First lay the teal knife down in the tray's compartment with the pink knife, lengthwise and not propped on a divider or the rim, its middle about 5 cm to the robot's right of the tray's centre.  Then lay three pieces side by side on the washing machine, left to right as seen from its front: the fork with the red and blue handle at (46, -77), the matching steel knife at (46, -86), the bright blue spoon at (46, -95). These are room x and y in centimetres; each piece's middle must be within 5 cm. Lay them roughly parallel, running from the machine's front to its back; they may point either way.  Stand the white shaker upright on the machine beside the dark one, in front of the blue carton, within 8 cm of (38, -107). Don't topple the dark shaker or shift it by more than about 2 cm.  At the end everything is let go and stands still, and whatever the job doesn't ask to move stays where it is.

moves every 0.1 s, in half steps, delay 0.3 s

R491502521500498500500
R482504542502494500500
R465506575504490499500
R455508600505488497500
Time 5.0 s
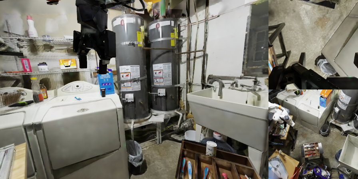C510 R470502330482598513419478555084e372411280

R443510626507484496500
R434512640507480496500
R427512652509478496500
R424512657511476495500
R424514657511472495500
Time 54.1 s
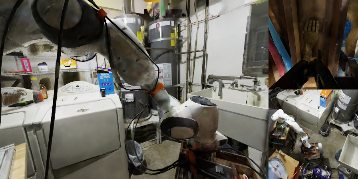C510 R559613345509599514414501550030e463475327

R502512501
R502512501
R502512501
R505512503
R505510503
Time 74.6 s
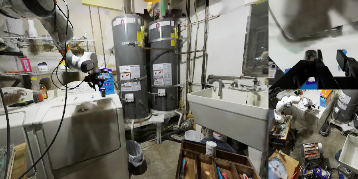C510 R416539489491589545401498484029e403431359

R598518348492514502500
R600520354494514501500
R601522359494514501500
R604524363494514500500
R604524365494514500500
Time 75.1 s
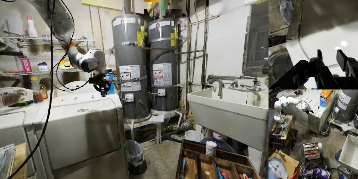C510 R438544462495591540400496496029e408422347

R605526369494516500507
R606526371494516500507
R606528373494516500505
R607530374492516500500
R607532376492516500500
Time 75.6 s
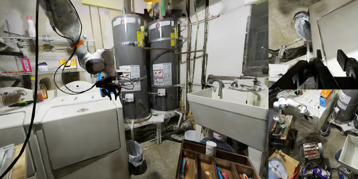C510 R461550439499593535400496509034e413420340

R606536381492514502500
R607542385492514502500
R610548386493514504500
R613550391493514504500
R617550397493512504500
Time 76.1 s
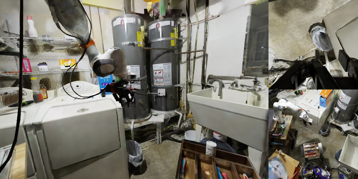C510 R485556416505595530403498523036e419421336

R619552400493512504500
R622554404493510504500
R622556404493510504500
R624556403493508504500
R625560405493508504500
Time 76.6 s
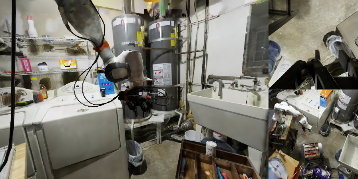C510 R507565393508597524407499536036e429426334

R627564405495508503500
R622580412495508503500
R618596419495506503500
R597614441497504503500
R579626462497502503500
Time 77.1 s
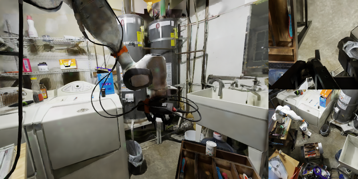C510 R530574373510598518411500546036e441436333

R554622485
R535610501
R525586510
R520564514
R517536512
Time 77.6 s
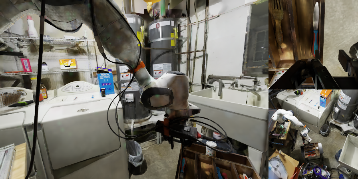C510 R545593361509599514414500551036e454452332

R513518511
R511506510
R506502509
R504502509
R502502508
